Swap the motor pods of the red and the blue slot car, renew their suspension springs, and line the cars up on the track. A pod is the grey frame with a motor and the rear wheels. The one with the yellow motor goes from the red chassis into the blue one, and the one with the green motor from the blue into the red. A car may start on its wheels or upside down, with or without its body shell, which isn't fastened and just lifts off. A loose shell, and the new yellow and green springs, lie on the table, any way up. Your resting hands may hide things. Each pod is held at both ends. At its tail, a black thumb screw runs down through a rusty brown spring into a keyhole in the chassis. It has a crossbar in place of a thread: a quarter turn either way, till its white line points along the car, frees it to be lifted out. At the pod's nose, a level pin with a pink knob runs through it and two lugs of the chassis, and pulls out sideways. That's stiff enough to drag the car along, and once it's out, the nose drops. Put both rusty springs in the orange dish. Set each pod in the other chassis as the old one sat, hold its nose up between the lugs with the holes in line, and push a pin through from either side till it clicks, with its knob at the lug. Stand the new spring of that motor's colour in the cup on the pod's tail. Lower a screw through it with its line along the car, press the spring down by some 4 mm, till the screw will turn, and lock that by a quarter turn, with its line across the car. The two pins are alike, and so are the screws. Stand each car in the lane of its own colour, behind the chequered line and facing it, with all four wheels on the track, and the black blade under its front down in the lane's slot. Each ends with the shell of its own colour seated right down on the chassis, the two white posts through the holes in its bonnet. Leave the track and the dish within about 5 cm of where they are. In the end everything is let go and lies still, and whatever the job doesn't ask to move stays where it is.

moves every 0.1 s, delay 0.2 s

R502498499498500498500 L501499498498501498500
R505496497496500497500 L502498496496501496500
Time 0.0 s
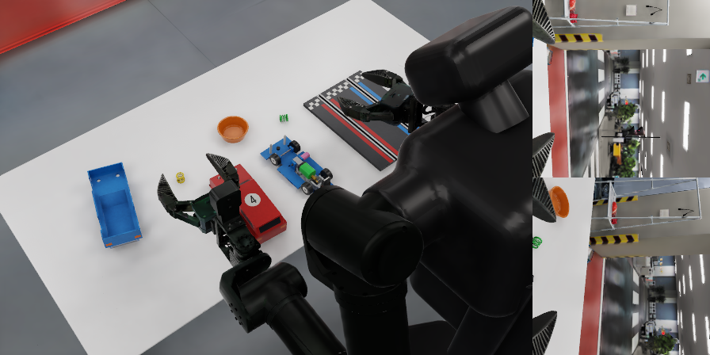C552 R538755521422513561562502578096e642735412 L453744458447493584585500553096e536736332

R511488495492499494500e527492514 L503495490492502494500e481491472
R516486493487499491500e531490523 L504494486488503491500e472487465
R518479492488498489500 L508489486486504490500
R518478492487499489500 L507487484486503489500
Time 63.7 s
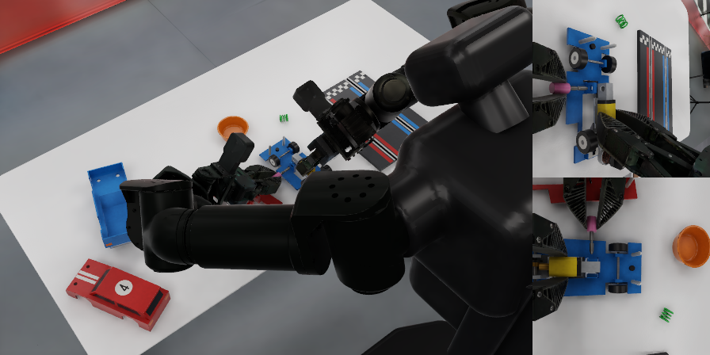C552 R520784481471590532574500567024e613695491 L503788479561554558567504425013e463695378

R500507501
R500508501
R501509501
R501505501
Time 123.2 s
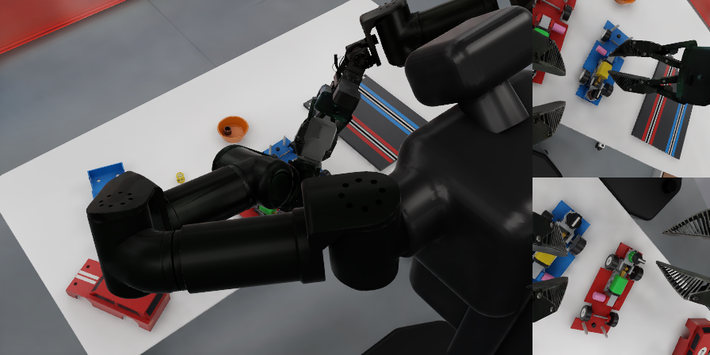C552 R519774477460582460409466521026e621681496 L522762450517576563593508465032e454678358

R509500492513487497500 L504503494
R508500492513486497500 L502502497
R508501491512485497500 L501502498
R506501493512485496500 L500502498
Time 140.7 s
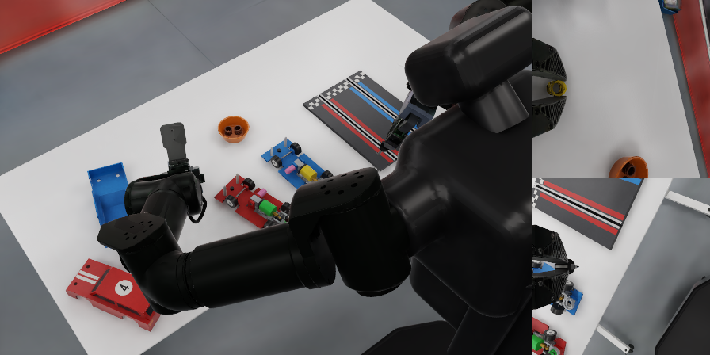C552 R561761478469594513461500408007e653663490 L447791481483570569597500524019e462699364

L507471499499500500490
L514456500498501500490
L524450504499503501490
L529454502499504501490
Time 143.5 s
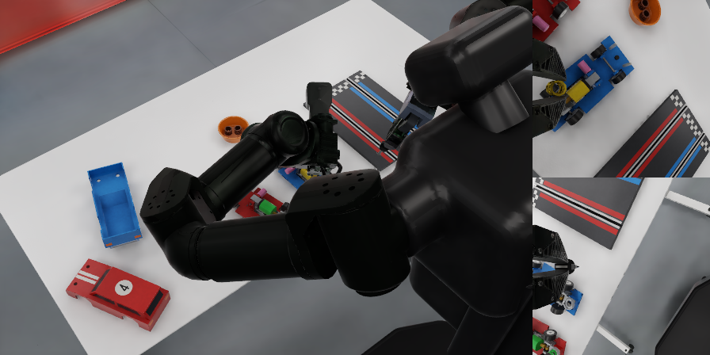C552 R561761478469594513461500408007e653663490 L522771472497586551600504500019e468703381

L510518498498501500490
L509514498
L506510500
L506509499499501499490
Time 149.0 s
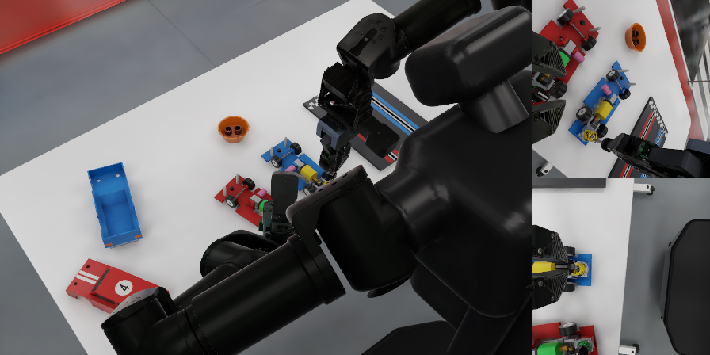C552 R533773470497600503426499432007e606672497 L507772449505555583600500494029e464694330

R498500500 L495501495
L495502494501500500500
L494501494503500499500
L494503493
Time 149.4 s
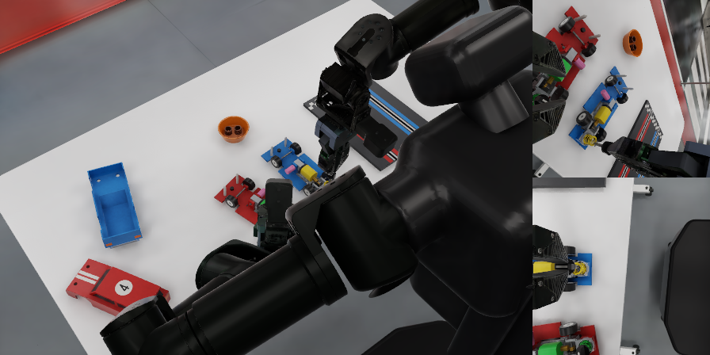C552 R532773470497600503426500433007e606672497 L505772447505552585600500494029e464693327

L497504494
L499501498
L500501499
L500501499
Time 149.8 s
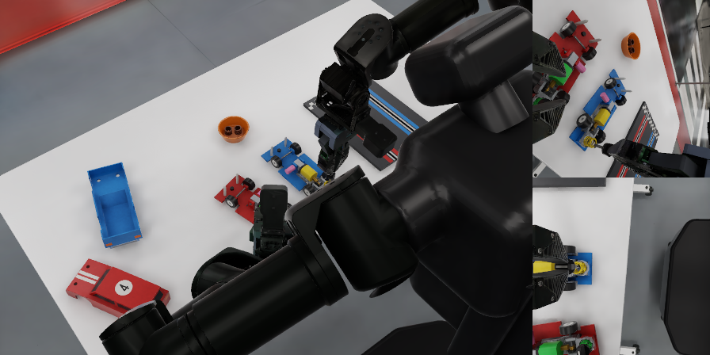C552 R532773470497600503426500433007e605672497 L503772445505550587600500494029e465692326

L500501499
L500501499
L500501499
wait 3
R499500500
R499501500500501500494
R499504500
R498506501
R498509501
R500512501
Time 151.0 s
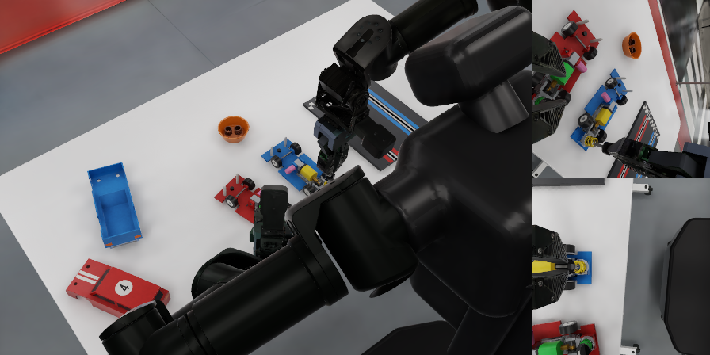C552 R532774469497600503426500433007e605672496 L503772445505550586600499494029e465692326

R501514500
R501512500
R500509500
R500507501
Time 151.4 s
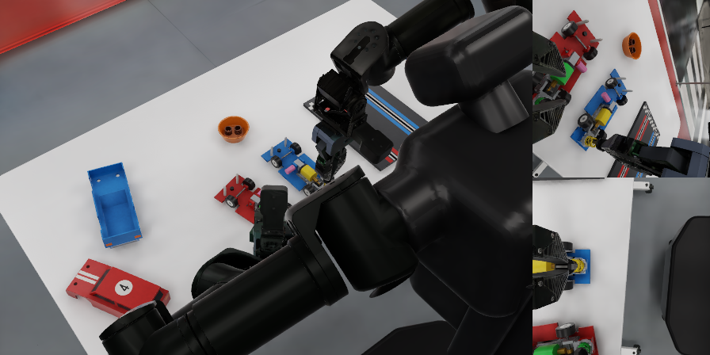C552 R531778469497600503426499433007e604674496 L503772445505550586600500494029e465692326

R500508501
R501508501
R501507500
R501507501
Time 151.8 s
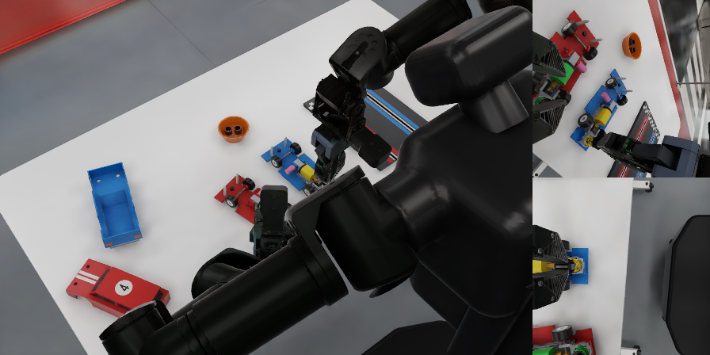C552 R531781469497600503426499433007e603676495 L503772445505550586600500494029e465692326

R501505501
R501503500
R501502500
R501502501
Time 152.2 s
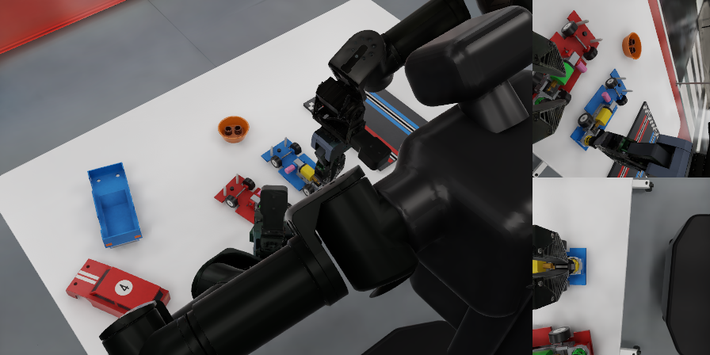C552 R531782469497600503426499433007e602676495 L503772445505550586600500494029e465692326

R501502501
R501502501
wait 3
R500500500500482500494
R500500500501463499494
R501500501502457498494
R500500501502457498494
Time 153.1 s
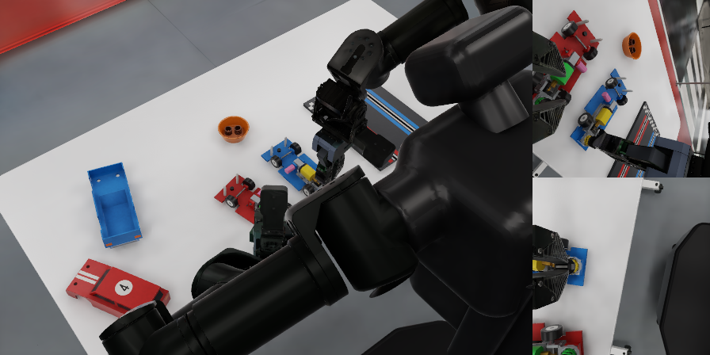C552 R531783469496600502440499420007e600675495 L503772445505550586600500494029e465692326

R500500502502457498494
R500500501502457499494e482497493
R500500501502457499494e488499495
R501500496501457498494
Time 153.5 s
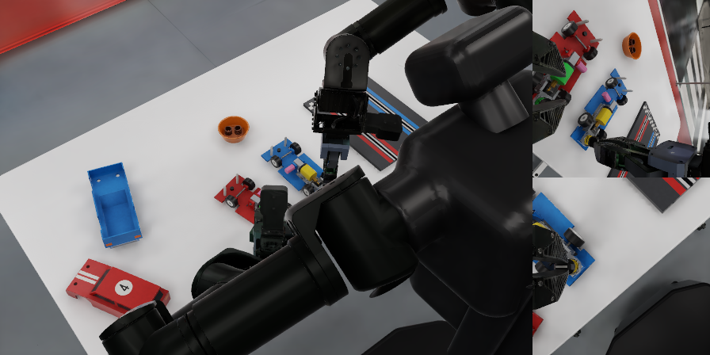C552 R530783470496600503502503400007e589669492 L503772445505550586600500494029e465692326

R502500495501461498494
R503500494501466498494
R504500495500481499517
R504500495500495499517e502501501
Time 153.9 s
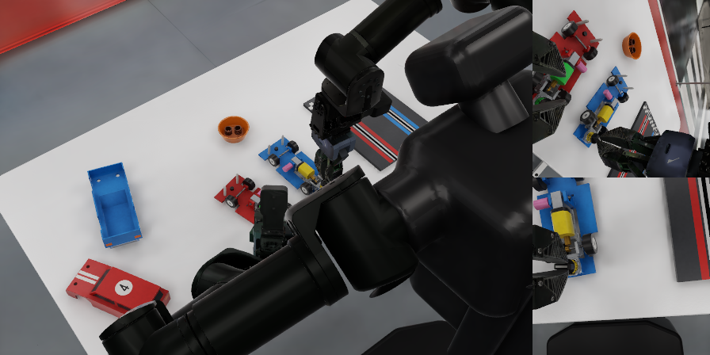C552 R530783471496600503558505419007e586666491 L503772445505550586600500494029e465692326

R502500498500500499514e502504501
R499499498499500500506
R498498499
R498498500
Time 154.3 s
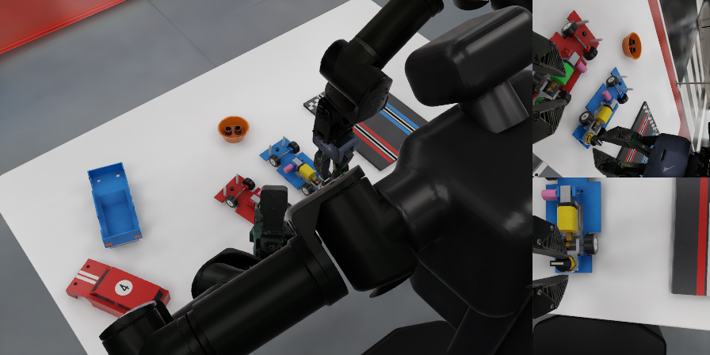C552 R531783470498600503566504425021e585665490 L503772445505550586600500494029e465692326

hold
hold
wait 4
R500490500500501500500 L492501501499499500540
R500480500 L484501503498498500540
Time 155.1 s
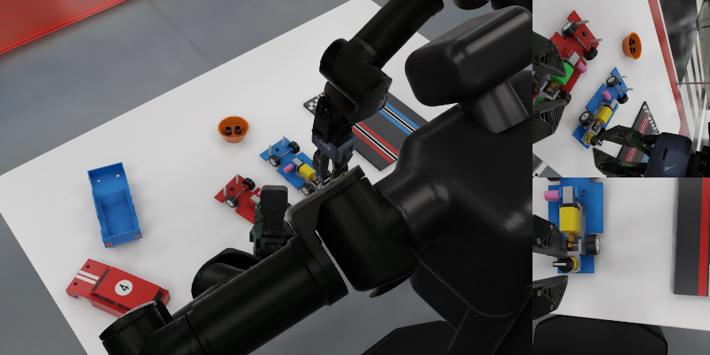C552 R531783469497600503566504425022e585664490 L503772445505550586600500494029e465692326

R496478503500506501500 L472501506496497500540
R495482505500510501500 L465501508495497499540
R494485507500511501500 L463499510496497500529
R494489506500512501518 L463499510496496500518
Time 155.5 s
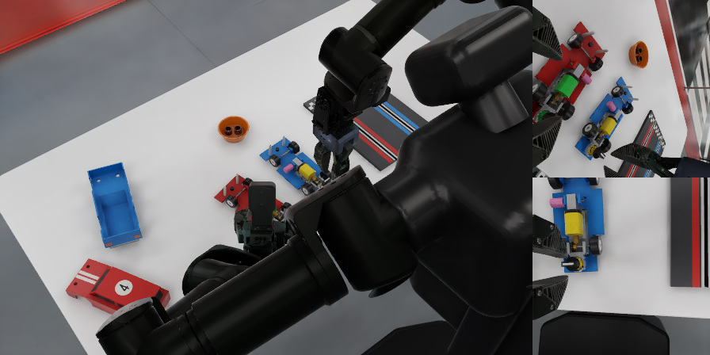C552 R531776470498600502562503421022e586661491 L496774446504555584600497497072e464690326

R494492506500512501518 L463499510495496500507
R495494504499512501514 L461499510495496500500
R497497503500508501506 L474497508497497501500
R497499504500508500500 L474498507497497501500
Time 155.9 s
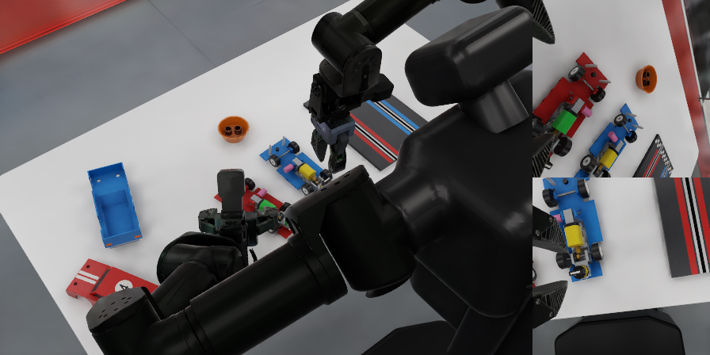C552 R529772472497600503547504412036e587661491 L482775448500561579600496503096e462687327

R497501503499511500500 L470501508496497499500
R495501504500512501500 L461499511495496500500
R497501502500508500500 L474498508497497500500
R497501503500508500500 L475497509498497500500
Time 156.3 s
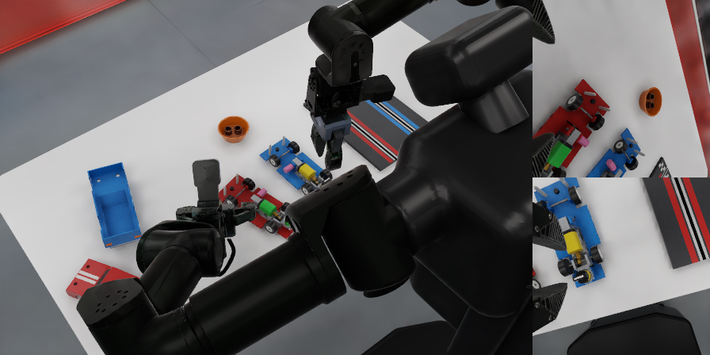C552 R528771473497600503534504406040e587663491 L470776450497567574600496508096e461686329

R497501503500511500500 L471501508496496499500
R496501504499512500500 L462498511495496500500
R498501503500507500500 L475498508497497500500
R499502503500508500500 L474497509498497500500
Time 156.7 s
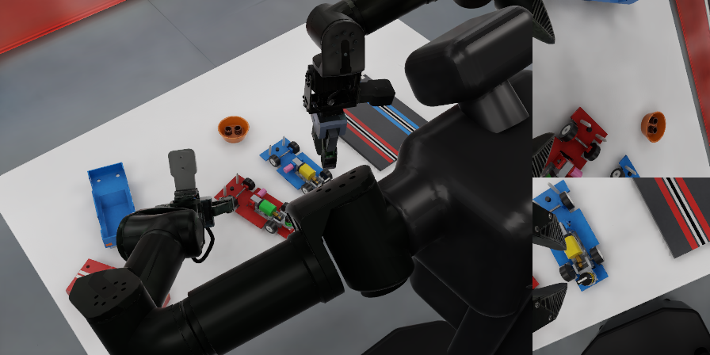C552 R527771474497600503520503402040e587664491 L458776452494572569599496513096e460686333

R498502502500511500500 L470501508496496499500
R498502506500512500500 L461498511496495500500
R500503504500507500500 L476498508497497500500
R500503504500508500500 L475498508497497500500e500507513
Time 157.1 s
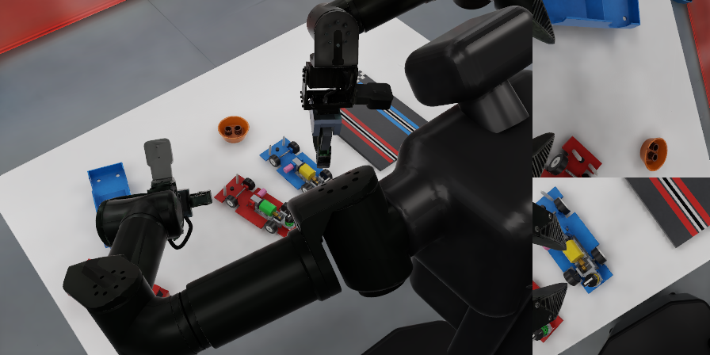C552 R525770475497600503506503400040e587664491 L447777454491576565598496518096e458687338

R499502503500511500500 L470501508496496500500e500508518
R498502506500513500500 L463500509496495500500
R500502504500508500500 L476500506497497500500
R500503504500508500500e504508502 L474497509497496500500
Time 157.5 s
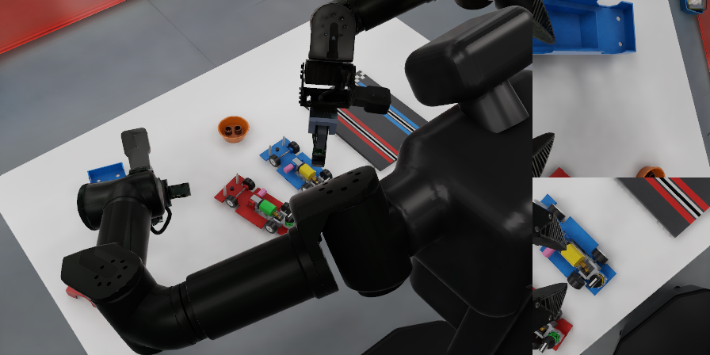C552 R524770476497600503492502400040e588665492 L435778456489580559597497523096e458689345

R500503503500511500500e505510502 L470501508495496500500
R498503503499512500500 L463499510496495500500
R498502502499508500500 L475499507498497500500
R499504503500509500500 L479500505497497500500
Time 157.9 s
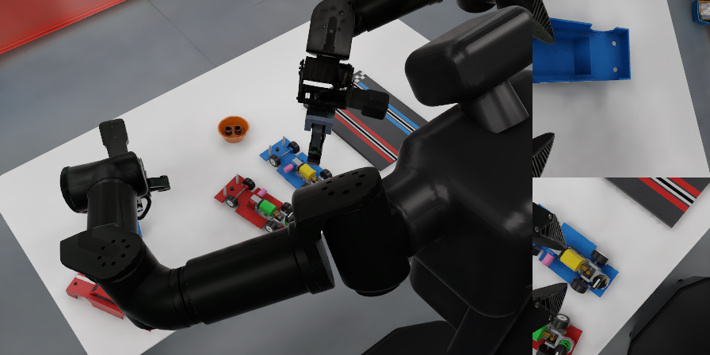C552 R524771477497600503478502403040e590667492 L423778459486583553596498528096e457689353

R500505503500511500500 L479502505496497500500
R501506503500510500500 L478500507497497500500
R501505502500507499500 L485500504
R500507502500511499500 L493500502
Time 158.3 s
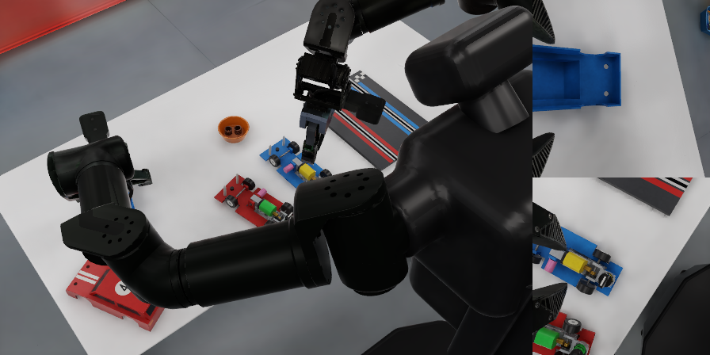C552 R522772479497600503464502407040e591668493 L414779461484586549595499532096e457689362

R498510504500517500500
R500512503499517500500
R502511501499515500500
R501508500500512500500
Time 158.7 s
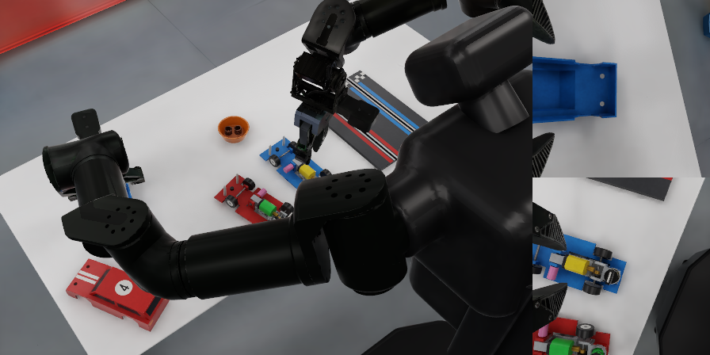C552 R521774480497600503446501416040e592671493 L411779461483586547594500534096e457688365

R500507500500511500500
R499507501499512500500
R500508501499512500500e506514500
R500505500500507500500e504511500
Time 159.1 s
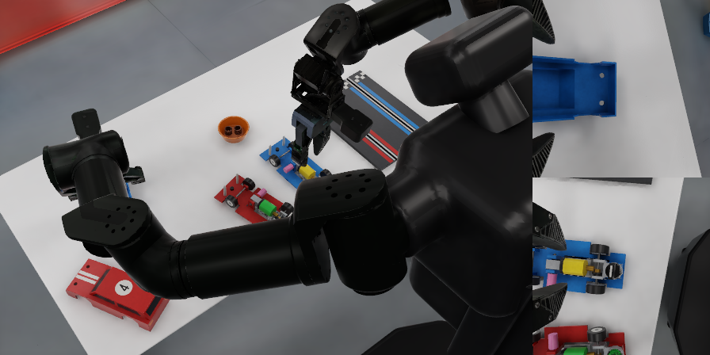C552 R521777481498600503431501427040e595674493 L411779461484586548594499534096e457688365

R500503497
hold
hold
hold
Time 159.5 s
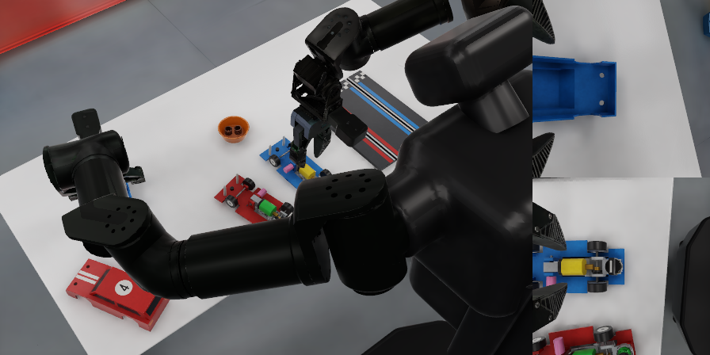C552 R521778481498600503425500433040e596677493 L411779461484586548594499534096e458689366

R500507500 L500506502
R500513500 L499513505
R501521500 L499519506
R501525500 L499523506
R502520500 L499518503
R502513500 L500512501
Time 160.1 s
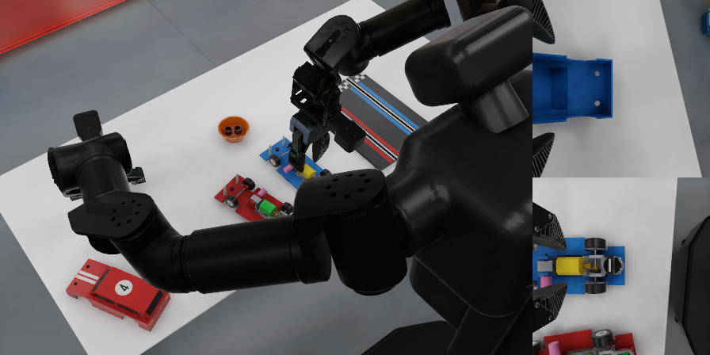C552 R520784481497600503425500433040e595679492 L410783464483586548594500533096e459690369

R501506500 L499506499
R501503499 L501503499
R501502500500500499472 L501502498499499500472
R501502500500500499472 L501503498499499500472
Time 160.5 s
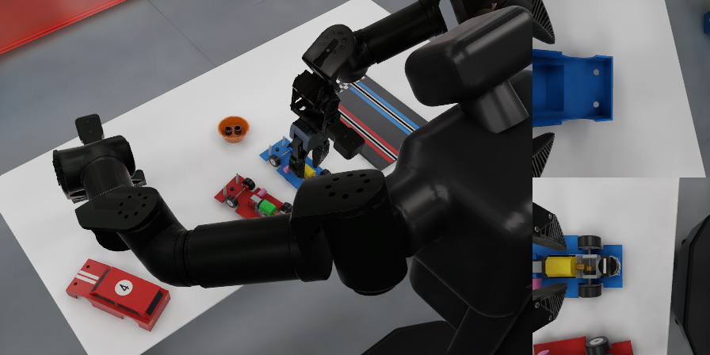C552 R520788481498600503425500434040e594682491 L410786465483586548594500533096e460692373

R501502499500500500479 L502502500500500499476
R501501499500500500489 L501501500500500499487
R501494499500500500489 L501496499500499500489
R501486500500500500489 L501490499500500500489
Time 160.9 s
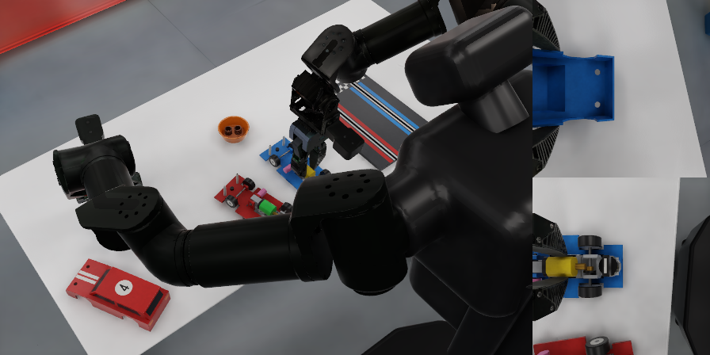C552 R520788481498600503425501434024e593682491 L410787465483586547594500534080e460692373

R508480510 L499477500500500500489
R514478519 L497465501
R520486525500501500490 L497473505
R522494526 L497488504
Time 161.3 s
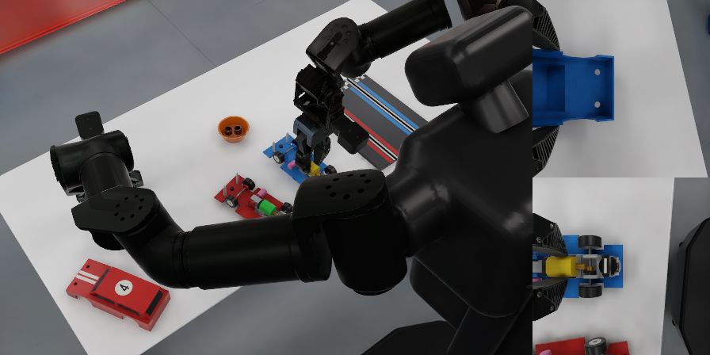C552 R524784483498600503426501433024e597679493 L411782464483587546594500534080e459690371

R524498527e524500505 L499498500
R517498520e517502503
R515498518499502501490
R519498522
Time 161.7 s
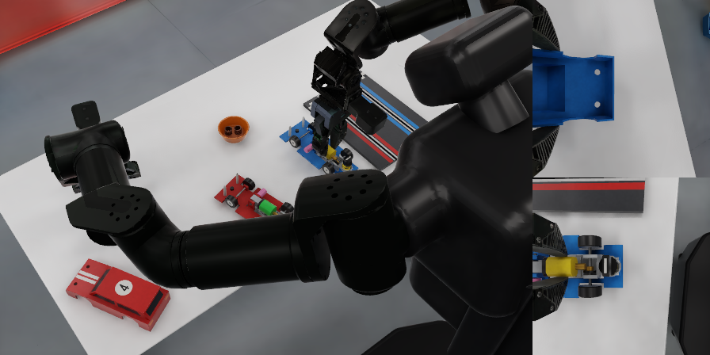C552 R533782492499600503426501433024e606677496 L410778465483587547594500534080e458688370

R526498530501503500490
R516498520
R516498519
R520498523
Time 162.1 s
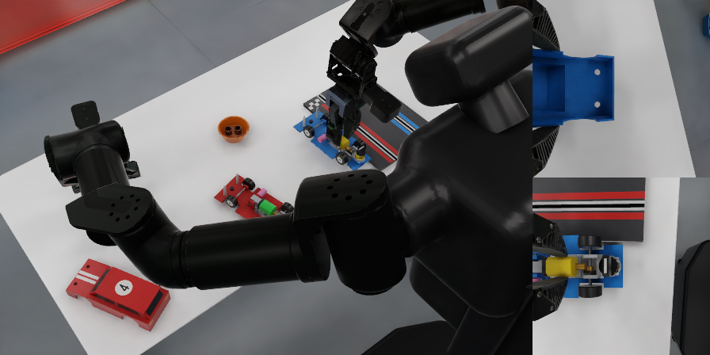C552 R541782500499600502424500435024e612676497 L410777465483587547594500534080e458688370

R527498530500502499490
R516498520
R515498520
R521498523
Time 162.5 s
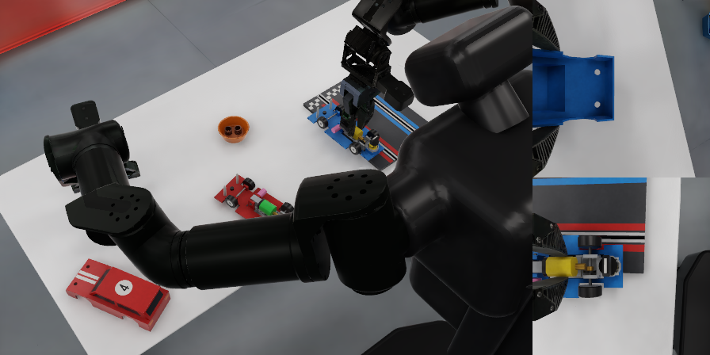C552 R550782508500600501424500435024e617675497 L410777465483587547594500534080e458688370

R528498530
R517498520e510502499
R516498519500502500490e508503499
R518499521
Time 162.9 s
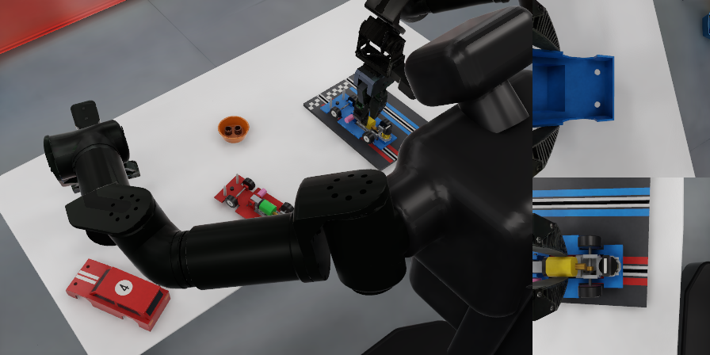C552 R559782517500600501424501435024e621674497 L410777465483587547594500534080e458688370

R522498526
R516497519
R512497517
R511498515
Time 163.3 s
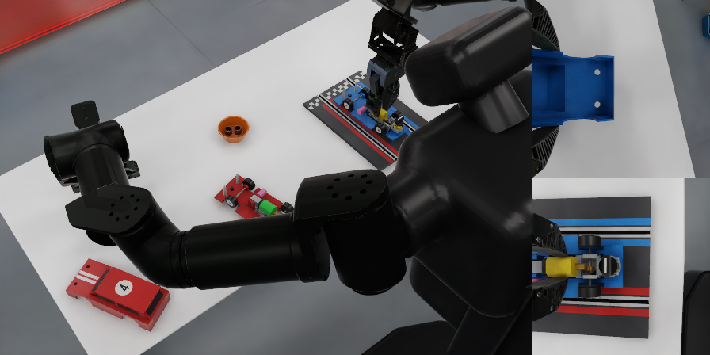C552 R566783524500600500423500436024e624674497 L410777465483587547594500534080e458688370

R510497514
R508497511500501500490
R506498509
R505498508
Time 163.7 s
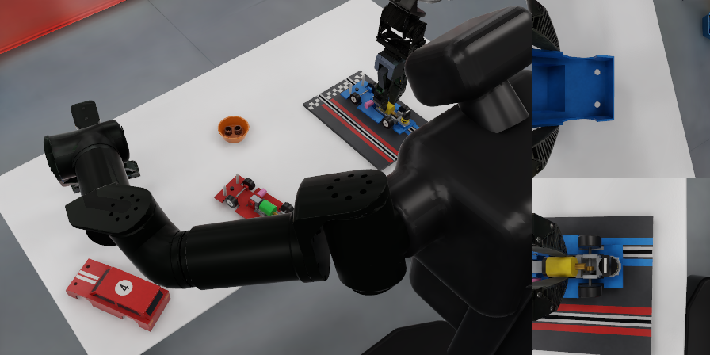C552 R571783529500600500423500436024e625674497 L410777465483587547594500534080e458688370

R503498507
R504498508
R505498508
R503498506
